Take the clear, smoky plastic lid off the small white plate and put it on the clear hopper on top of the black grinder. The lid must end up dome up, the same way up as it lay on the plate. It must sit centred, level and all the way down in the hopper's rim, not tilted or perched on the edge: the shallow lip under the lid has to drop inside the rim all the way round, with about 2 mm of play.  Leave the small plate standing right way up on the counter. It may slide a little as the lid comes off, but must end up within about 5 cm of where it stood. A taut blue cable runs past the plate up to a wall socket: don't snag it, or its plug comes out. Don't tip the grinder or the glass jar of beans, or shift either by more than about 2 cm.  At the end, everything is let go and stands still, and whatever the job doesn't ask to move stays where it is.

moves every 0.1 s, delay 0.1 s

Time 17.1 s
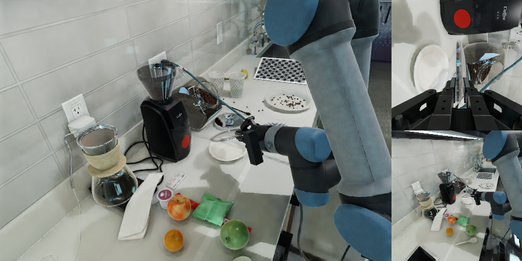C534 R527620422454541579480409535011

R482433497510491508490
R481427502511488508490
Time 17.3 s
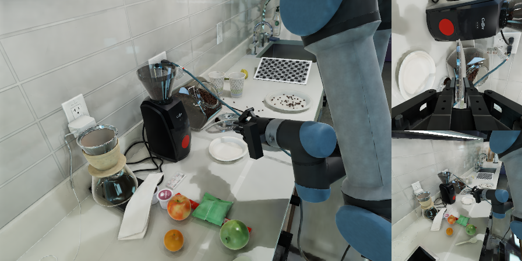C534 R524610421449534579482406529010

R480421506511487509490
R481421506511487508490
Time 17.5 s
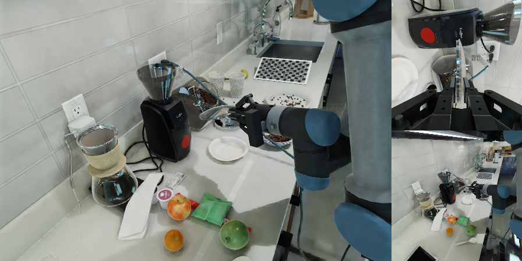C534 R520596421442526577485403522010

R481424507510488509490
R481426508510488509490
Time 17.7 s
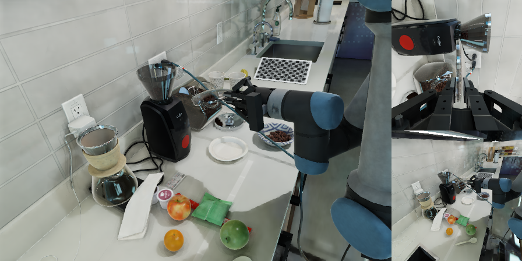C534 R516579423433516572490401513010

R478435510510488509490
R477442511510488508490
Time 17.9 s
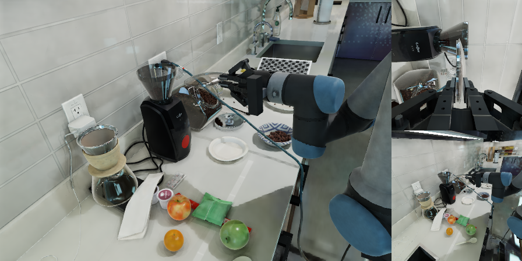C534 R513570424428510569494401508010

R470458517507491505490
R465468523504493503490
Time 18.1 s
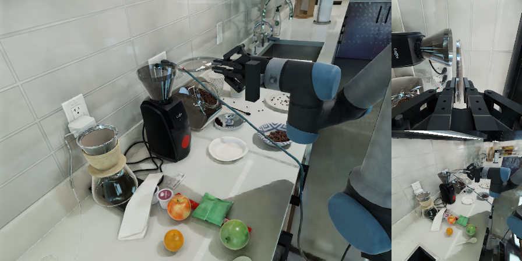C534 R509560426423503564498400502010

R465484524501495501490
R469492521501496501490
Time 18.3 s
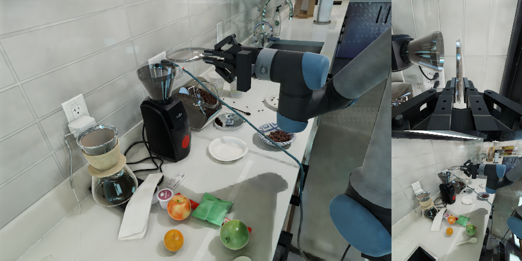C534 R501555432420501560500400500010

R479498513
R485498509501498501490
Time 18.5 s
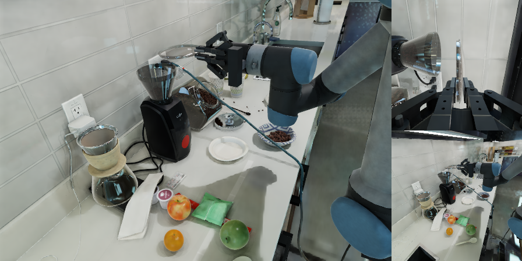C534 R496555435419500559500400500010

R494498503
R497499501
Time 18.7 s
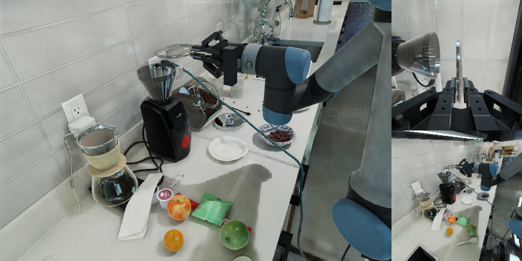C534 R495555436419500558500400500010

hold
hold
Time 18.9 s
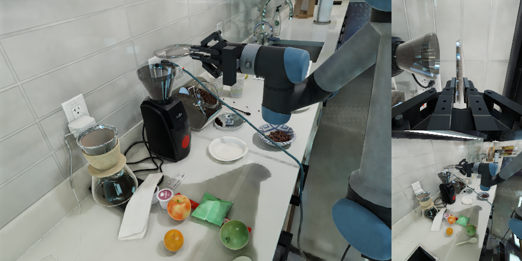C534 R495555436418500558500400500010

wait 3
R496500501499500499490
R492501502
R482505505497500496490
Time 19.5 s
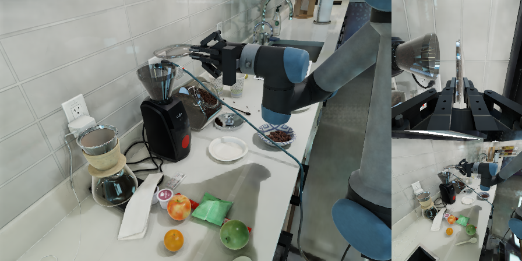C534 R494555436418501558500400501010

R475507506496500494490
R470509508494500492490
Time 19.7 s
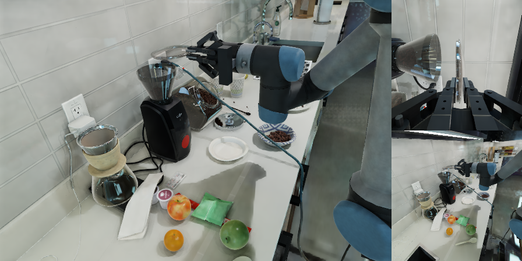C534 R491556437419504558497400502010

R470510508493500492490
R474510509495500495490
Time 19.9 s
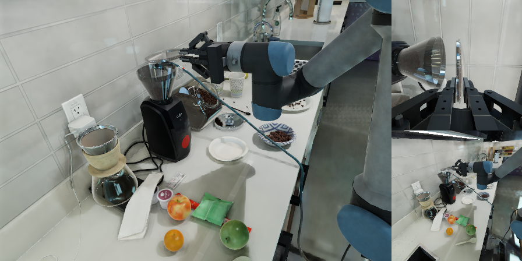C534 R485557438419510558492401506010

R478509509498500497490
R484508508
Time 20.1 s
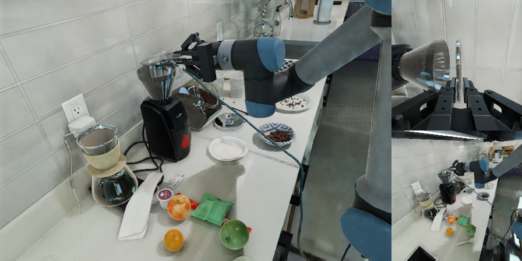C534 R481559440419514557489401510010

R488508507
R492508505
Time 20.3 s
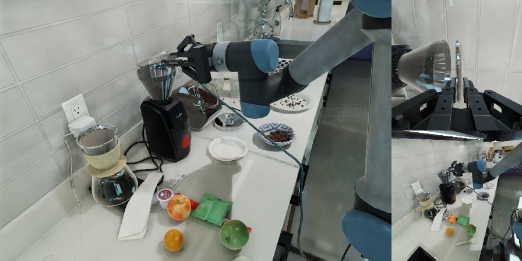C534 R478561441419515557489401510010

R495508503
R497508501
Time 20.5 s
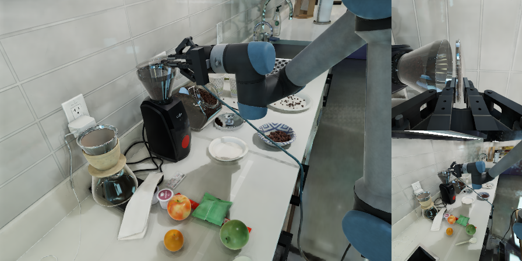C534 R477562442419515557488401510010

R499508500
R499507500
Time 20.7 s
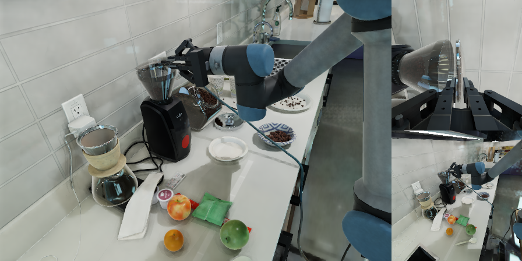C534 R477564443419515557489401509010

R499506499
R499504499
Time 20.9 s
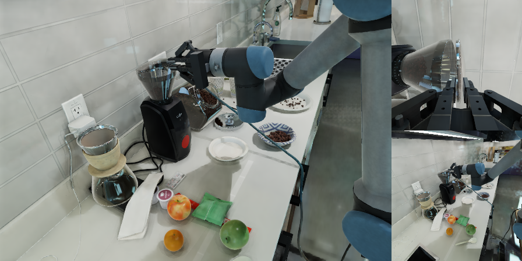C534 R476565443419515557489401509010

R499503499
hold
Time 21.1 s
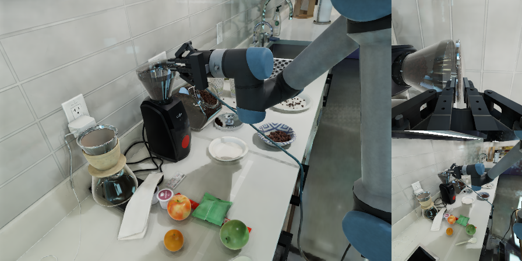C534 R476565443419515557489401509010

hold
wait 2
R499499500496500494514
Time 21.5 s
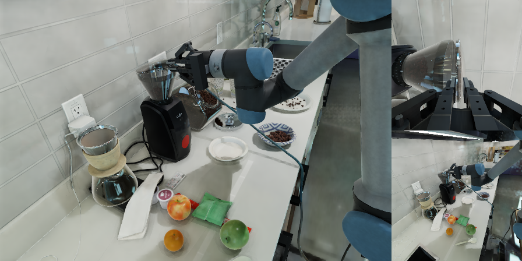C534 R476565443419515557489401509010

R498498501492500487500
R497496502489500483509
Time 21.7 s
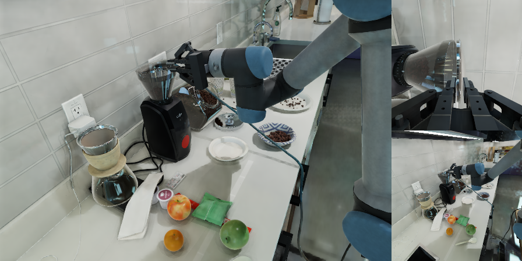C534 R476566443420520557485402512014

R497495502489499483500
R497495502489499484500
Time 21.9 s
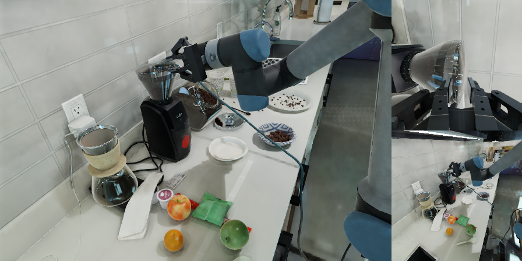C534 R475566443423533555474405519022

R497494502489500484506
R497496502490500484506
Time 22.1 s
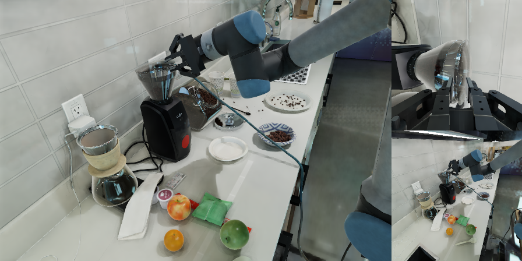C534 R475565444427545551464411526019

R498496501490500484505
R501497499494500490500
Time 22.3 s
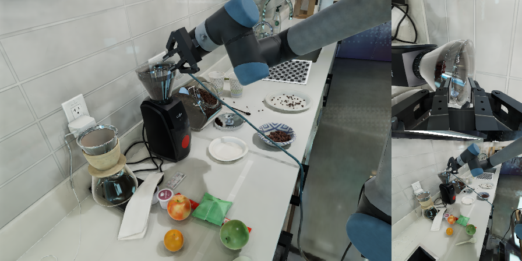C534 R474565444432555548455417532025

R503496497497500496500
R505497496
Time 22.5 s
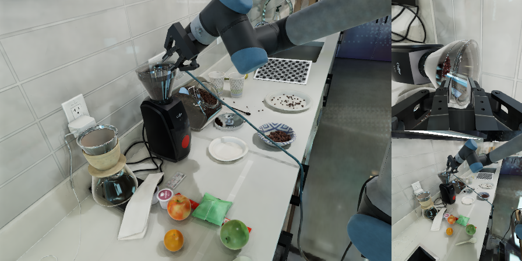C534 R475565444436562546450421536025

R505498496
R507500496
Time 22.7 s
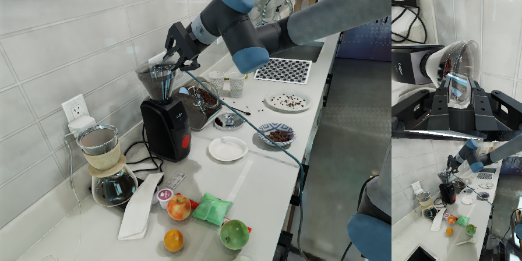C534 R475565443436562545450421536025

R507500497
R509500495
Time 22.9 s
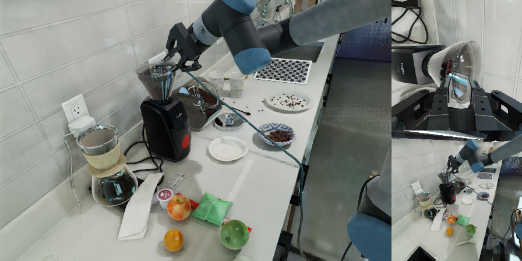C534 R476565442436562545450421536025

R510499494
R515496491501500500510
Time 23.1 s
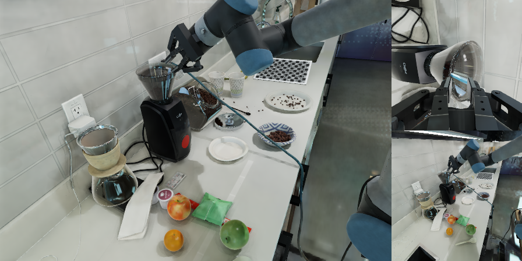C534 R477566441436562545450421536025

R518493489501500500510
R522491487501500500525
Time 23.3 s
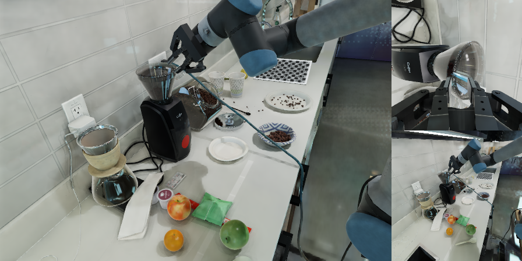C534 R480565439436562545450421535030

R523490486500500500516
R523489486500500500531
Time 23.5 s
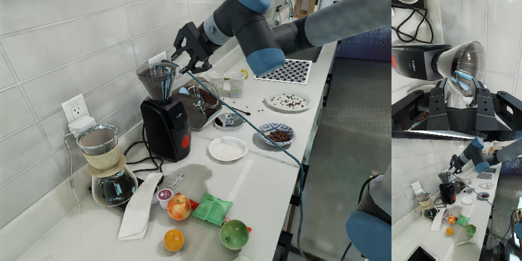C534 R484564437436562546449421535042

R523489485500500501518
R522490486500500501529
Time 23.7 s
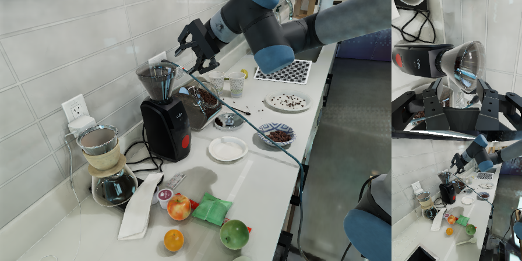C534 R488562434436562545449421535057

R522490486500500500517
R516492490500500500518
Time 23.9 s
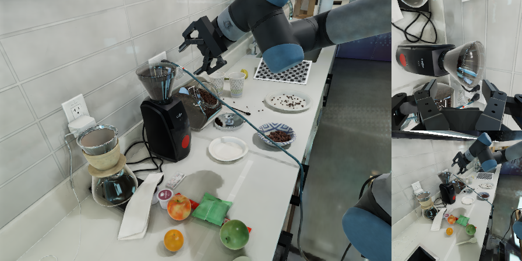C534 R491560432435561545450421535073

R511494493500501500506
R505498498
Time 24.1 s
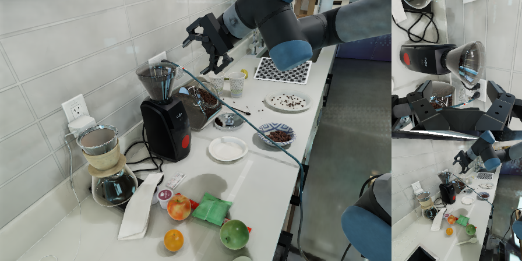C534 R494559429435561545450421535084

R503499499
hold
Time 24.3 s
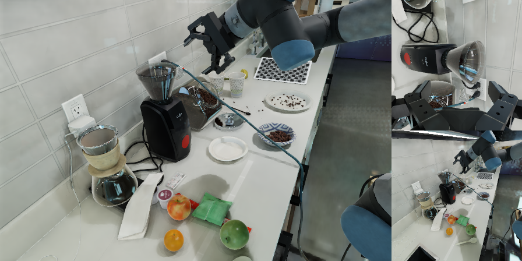C534 R495559429436561546450421536085

hold
hold
